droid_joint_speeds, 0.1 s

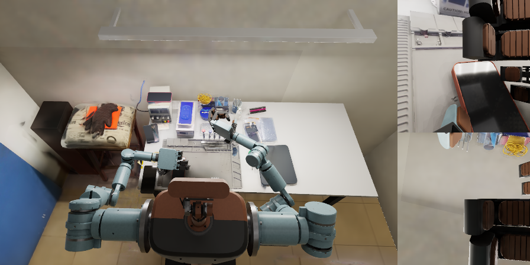R joints 133 -100 55 78 39 -37 62, 593 -129 239, 85 -52 1, -50 -82 -27, 100, tips -76 -56 119, -102 -167 115, -80 -183 111, -14 -81 61, 5 -92 52. L joints -114 -78 -80 50 -98 -90 -41, 408 138 27, 44 2 -90, 24 -96 10, 62, tips -70 70 109, -89 155 115, -57 146 113, -12 82 61, 8 92 53. Camera -177 -11 1271, 54 2 -84, 3 -100 -1

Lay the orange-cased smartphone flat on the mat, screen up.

[0.00, 0.00, 0.00, 0.00, 0.00, 0.00, 0.00, 0.29, 0.000, 0.000, 0.000, 0.000, 0.000, 0.000, 0.000, 0.000, 0.000, 0.000, 0.000, 0.000, 0.000, 0.000, 0.000, 0.03, 0.00, -0.01, 0.03, -0.01, 0.05, -0.04, 0.38, -0.034, -0.036, 0.030, 0.000, 0.000, 0.000, -0.081, 0.198, 0.003, 0.000, 0.000, 0.000, 0.000, 0.000, 0.000]
